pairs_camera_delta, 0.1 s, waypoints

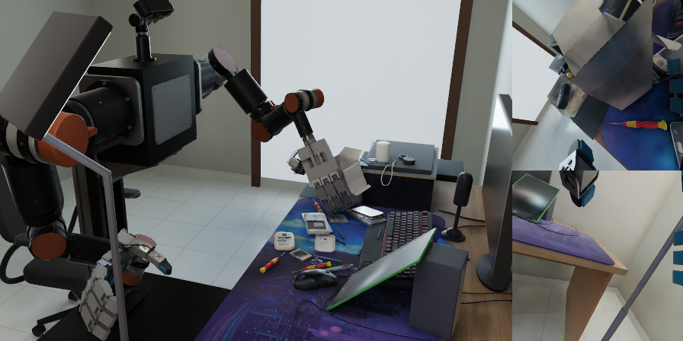R -240 265 1171, 88 44 -18, 43 -58 69, 142, tips -102 -34 149, -164 -200 127, -135 -219 125, -105 -237 123. L 212 30 1798, 26 12 96, 76 59 -29, 144, tips -105 35 147, -157 205 127, -127 222 126, -94 234 127. Camera 754, 0 -94 -34

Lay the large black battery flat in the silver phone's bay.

L: position x=+1 y=+3 z=+0 rotation rx=+0.0 ry=+0.4 rz=+0.2 thumb thumb_x=+0 thumb_y=+0 thumb_z=+0 index index_x=+1 index_y=-1 index_z=+1 middle middle_x=+0 middle_y=+0 middle_z=+0 ring ring_x=+0 ring_y=+0 ring_z=+0
